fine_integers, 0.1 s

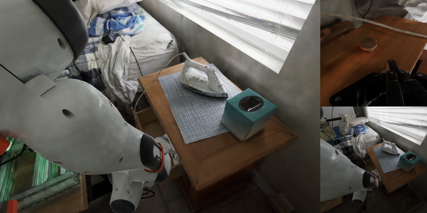R 278 -87 -115, 33 78 -53, 3 55 83, 0. Camera 281 -499 561, 18 65 -73, 91 -40 -13
27802,-8743,-11546,2695,25158,13367,3

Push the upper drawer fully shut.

34724,-8506,-12891,3499,23395,11679,20
